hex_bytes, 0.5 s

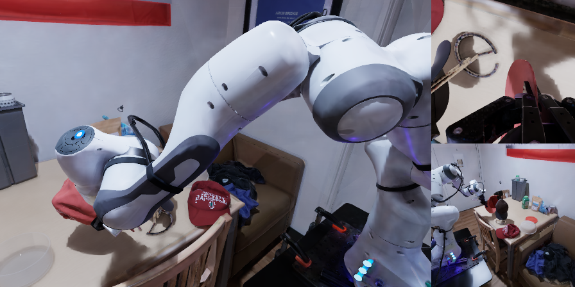R -229 508 531, 2 91 41, -53 35 -77, 2. Camera 691, 3 43 90, 100 -7 0

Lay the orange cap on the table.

88E985A579BB768819FFE
